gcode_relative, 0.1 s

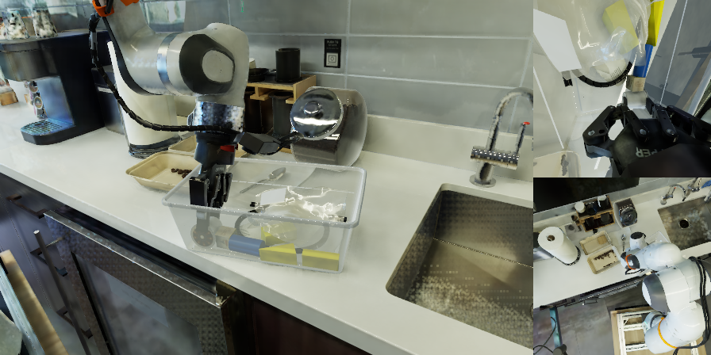R 382 46 45, -36 -12 -93, -80 -48 37, 44. Camera 78 -447 420, 61 65 -45, 71 -70 -6

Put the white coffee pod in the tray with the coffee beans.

G91 G1 X3.1 Y0.6 Z22.3 A0.0 B0.0 C0.0 S5.0
